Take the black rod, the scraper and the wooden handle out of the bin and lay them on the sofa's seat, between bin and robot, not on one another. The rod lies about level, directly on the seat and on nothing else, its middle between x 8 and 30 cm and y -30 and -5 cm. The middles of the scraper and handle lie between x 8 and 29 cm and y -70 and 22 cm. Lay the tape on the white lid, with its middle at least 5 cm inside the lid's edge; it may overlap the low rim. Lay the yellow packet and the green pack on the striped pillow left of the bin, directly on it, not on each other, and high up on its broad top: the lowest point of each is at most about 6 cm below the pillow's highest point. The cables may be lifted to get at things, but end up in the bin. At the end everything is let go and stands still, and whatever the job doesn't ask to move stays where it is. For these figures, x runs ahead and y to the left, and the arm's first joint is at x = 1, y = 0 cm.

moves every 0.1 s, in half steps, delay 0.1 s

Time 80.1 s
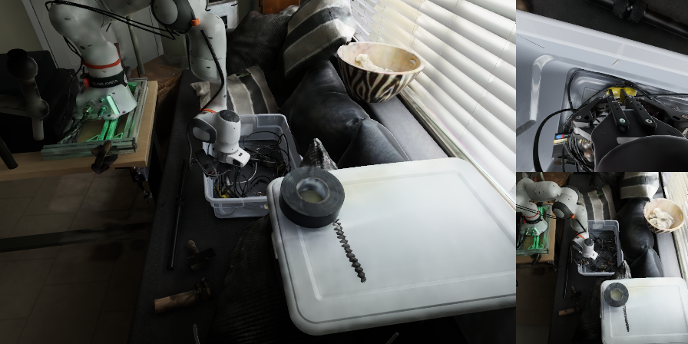C540 R462728487485599497462497592022e446558506

R502524520498502494513
R504524524498502494513
R503526522497502495531
R502528520497500495520
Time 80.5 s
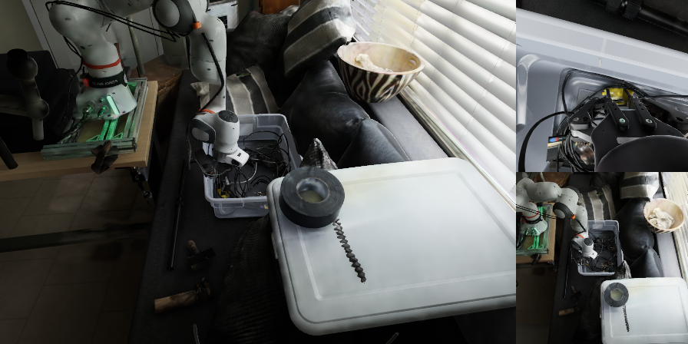C540 R462729490485599498462497593034e446560507

R502534513497500495537
R503540505498500494524
R504540499498502494533
R507536495498502494522
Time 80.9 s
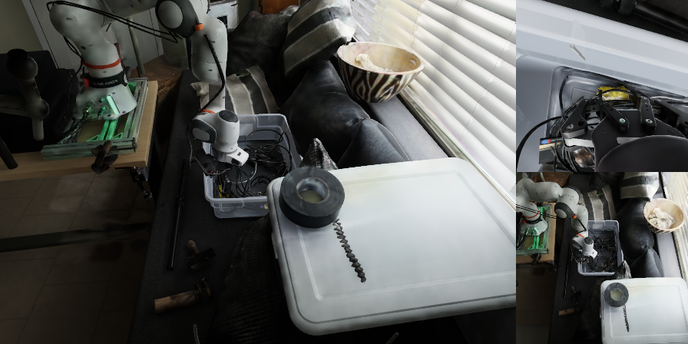C540 R461731492485599497462497592065e447561508

R508530497498502494515
R508524497498502494505
R508520497498502494500
R508518497498502494500
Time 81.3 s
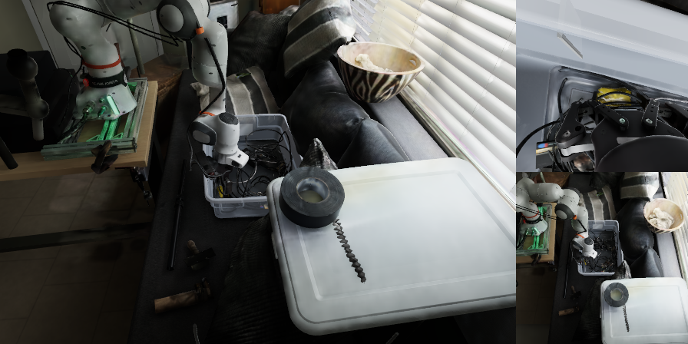C540 R461733492485599497462497592087e447564508

R506518498498502494500
R503516498
R502514499
R503508500
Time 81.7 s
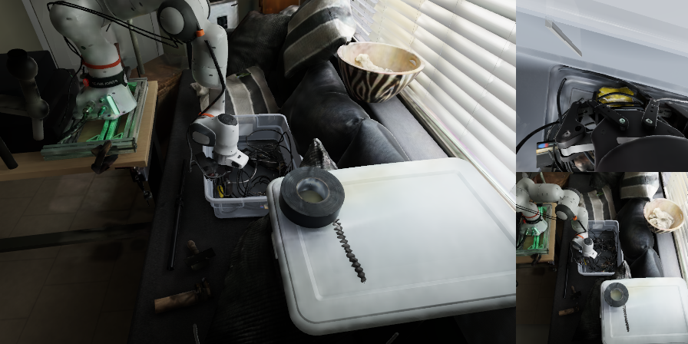C540 R462735492487599496461498592087e447565508

hold
hold
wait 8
R503502500502502499473
R503502500502502499473
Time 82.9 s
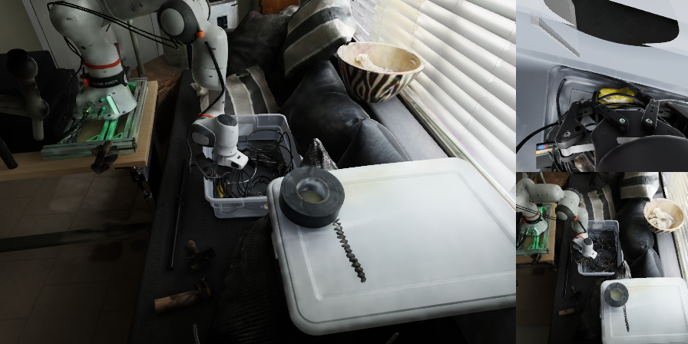C540 R462735492487599496462499592087e447566508

R503502500502502499474
R499502496499502498484e499502498
R497504495500502500485
R497502495500502500485
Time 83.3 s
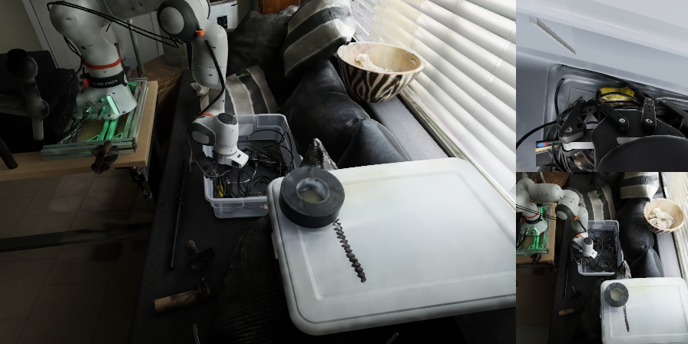C540 R462734493487599497462498592076e447565509

R497502495
R497504495
R497502495
R497502495
R497504495
R497502495
R497502495
R497504495
R497504495
R497502495
R497502495
R497502495
R497502495
R497504495
R497504495
R497502495
R497502495
R497490495
R497476495
R497448495
R498420497
R496372498
R493332500
R488298501
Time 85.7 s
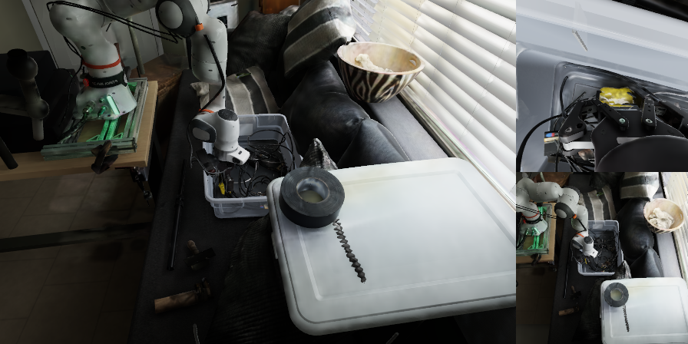C540 R465728492490599496462499593075e446558509

R479280505
R473272514502496506490
R466274521502494506490
R460292558502490503490
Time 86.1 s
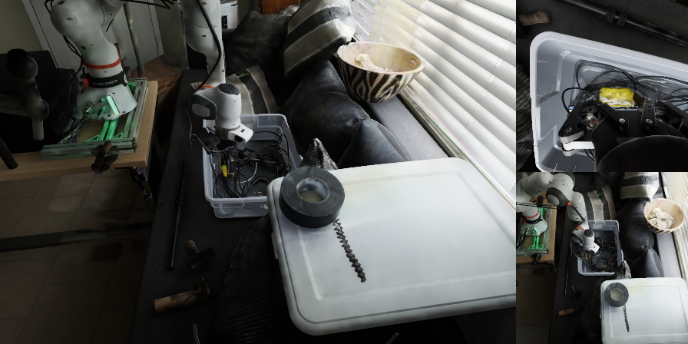C540 R469702491491600496463500593075e440535511

R454312588502490503490
R450358630504488502490
R447398657504490502490
R445438673503490500490
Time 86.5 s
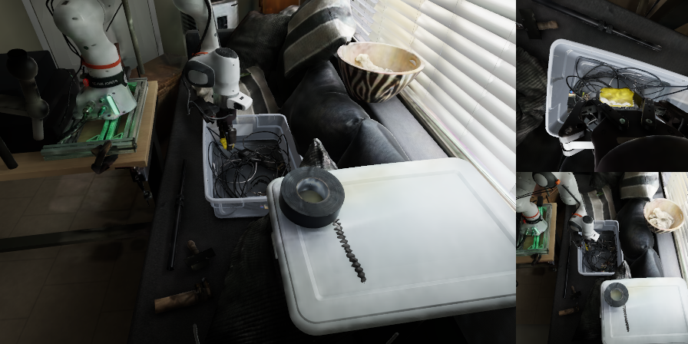C540 R469679504493600497459500591075e428514521

R448466676503490500490
R454480674502492499490
R460484670500492497490
R464484665502492496490
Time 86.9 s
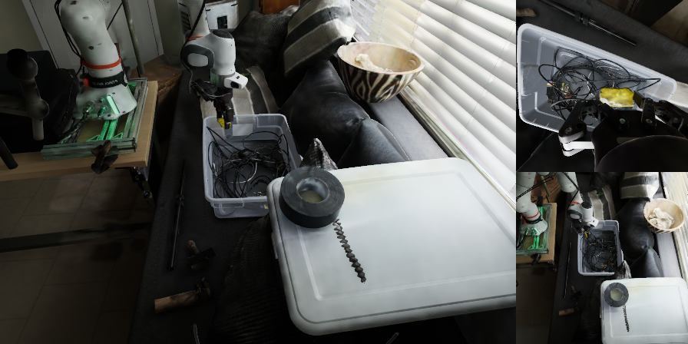C540 R464675532493600498454499589075e422509534

R468484664502492496490e464488574
R470486663502492496490
R475488659502492496490
R482488662501492494490
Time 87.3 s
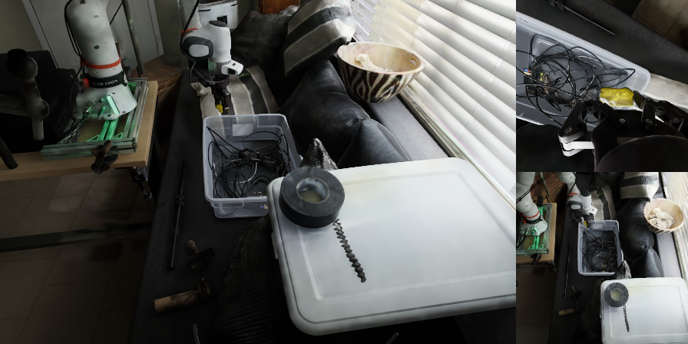C540 R460675559496600499450499587075e418509547

R486492664499492496490
R487498666499492496490
R487502663499492498490
R489506659497492500490
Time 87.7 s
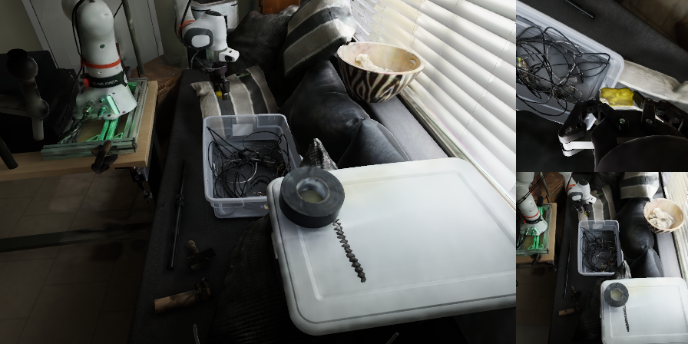C540 R457673587500600501446499584075e412510559

R494506658497492500490
R497506659496492498490
R496506662496490498490
R497506656495490496490
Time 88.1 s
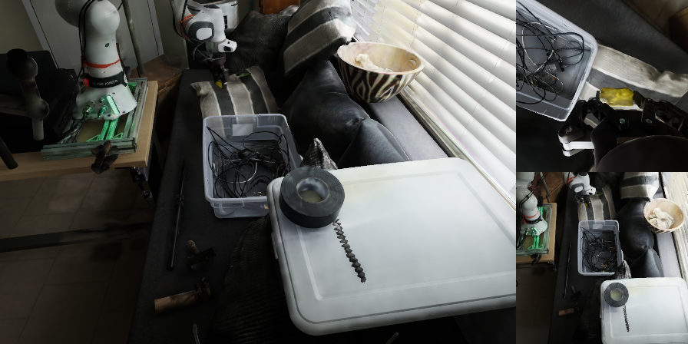C540 R455674613502600502443499582075e407515571

R498508650495490496490
R502518628495492496490
R504526610495492496490
R507542586493494497490
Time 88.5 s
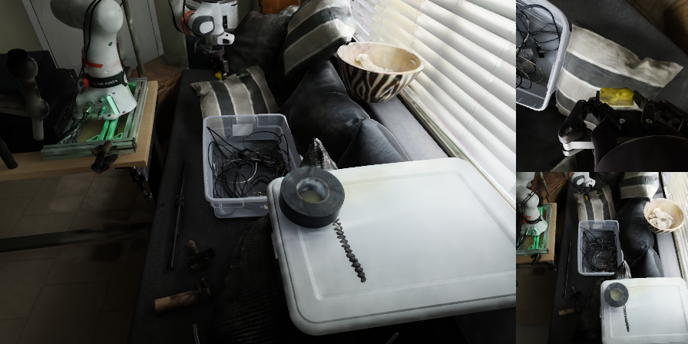C540 R452675637503600503440499580075e402522581

R509554572492494496490
R510560556492494496490
R510564549492494496490e509572538
R508554536493494497490e510560528
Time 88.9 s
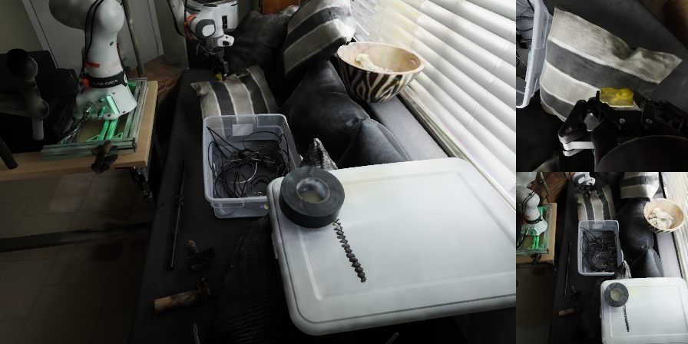C540 R451683649504600504438500579075e401531588

R510542528494496499490
R508524519494496499490
R508510511494498499490
R506498505494498499490
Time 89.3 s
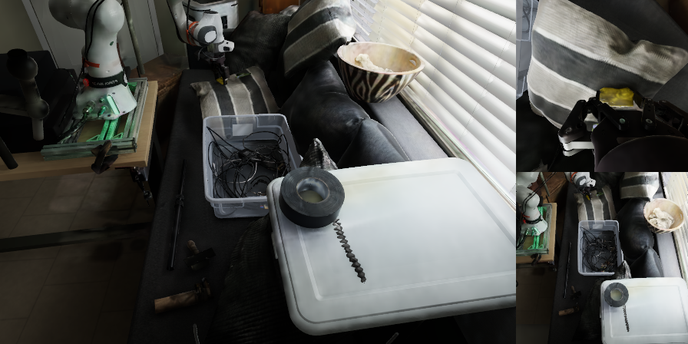C540 R451690654505600503438501578075e402539592

R503494500493498500490
R502494496493496500490
R502494496493496500490
R503494493494496499490
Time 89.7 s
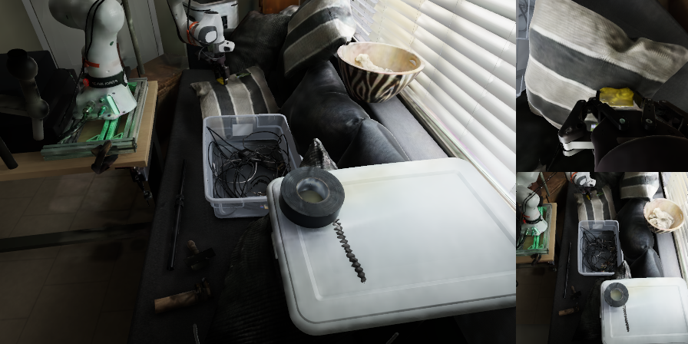C540 R451690655505600503438501578075e402540592

R504494495
R504496495497500500514
R504496495497500500512
R502496496498500501512
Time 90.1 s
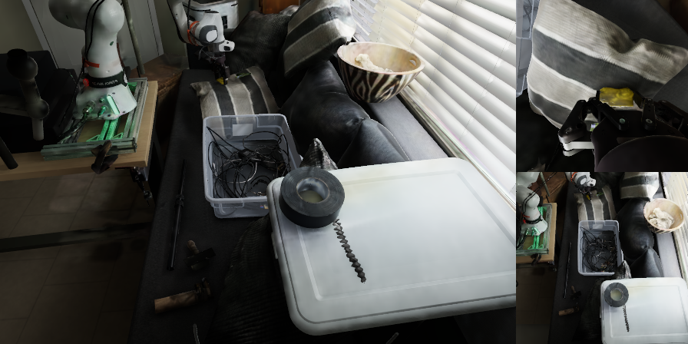C540 R451690655505600501437502577075e402540592

R502496499500500500505
hold
hold
hold
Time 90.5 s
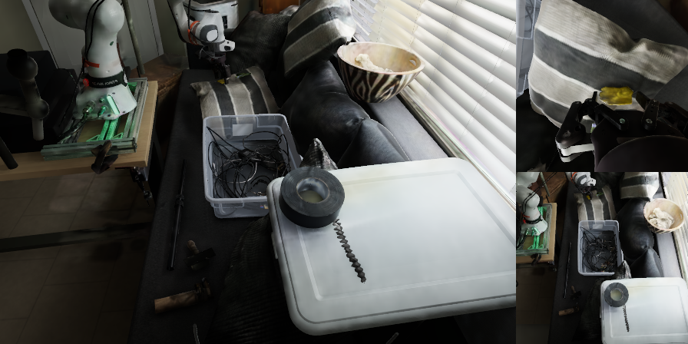C540 R452690654505600501437503577087e402540592

hold
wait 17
R498486501
R498472501
R500438500
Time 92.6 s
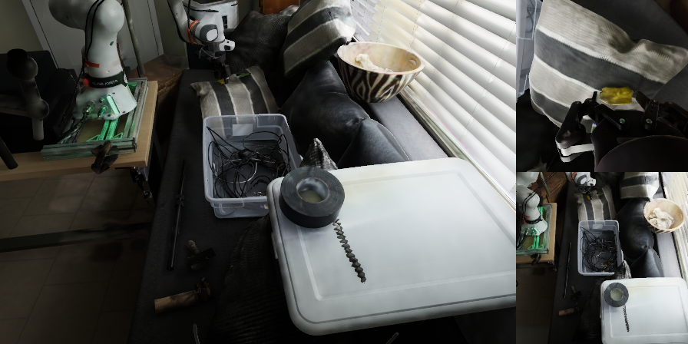C540 R452689654505600501437503578087e402538592

R499410498
R498398497
R496396491
R494416487
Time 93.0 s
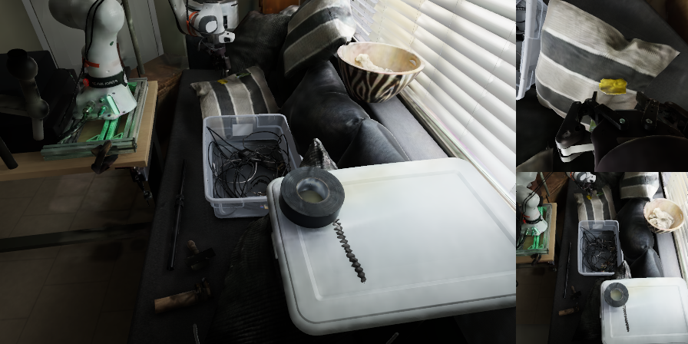C540 R453678656506600503437501578087e401531589

R494438487494498502500
R495464486494498502500
R498482490494498499500
R501494492
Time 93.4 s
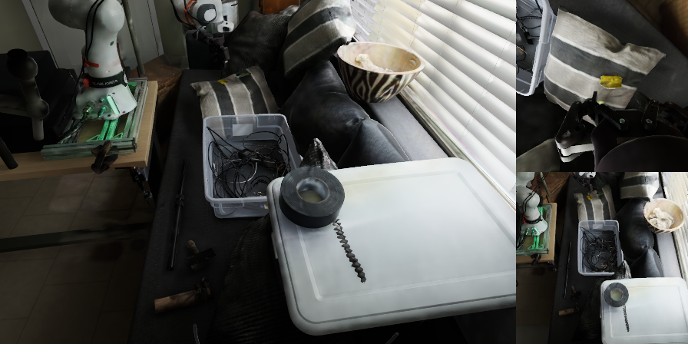C540 R452667655505600503438501578087e398524585

R503500493
R502500496
R503500498
hold
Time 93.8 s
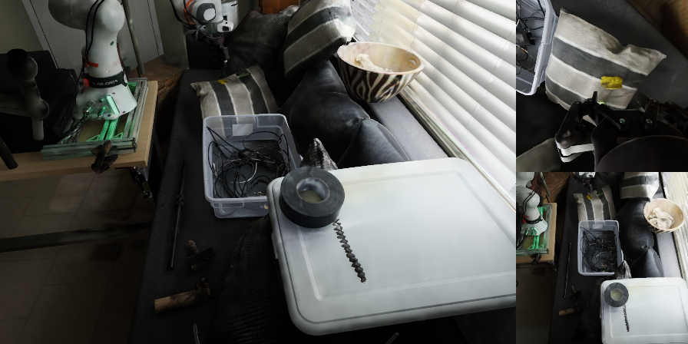C540 R452667654505600502437502578087e398523585

hold
hold
R502500503
R503500505
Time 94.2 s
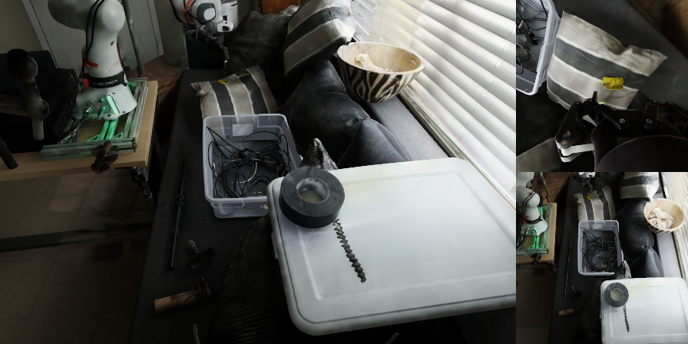C540 R451667654506600501437503577087e397523585

R503500505
R503498505
R503500505
R502500503
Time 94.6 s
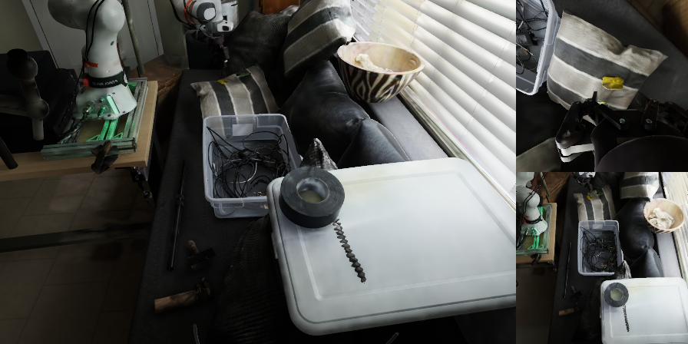C540 R452667654506600501437503578087e397523585

hold
hold
hold
hold
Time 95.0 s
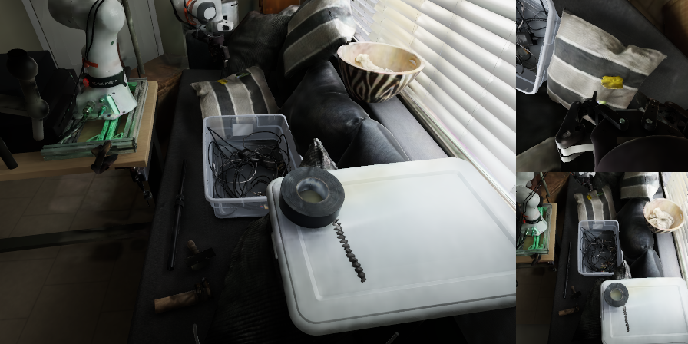C540 R452667654506600501437503578087e397523585

hold
hold
hold
hold
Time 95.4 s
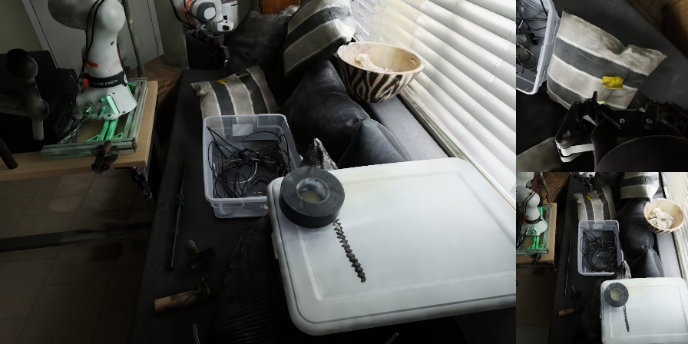C540 R452667654506600501437503578087e397523585

hold
hold
hold
hold
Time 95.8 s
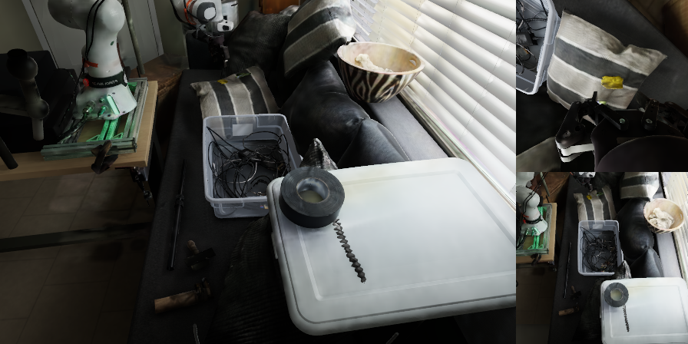C540 R452667654506600501437503578087e397523585

done
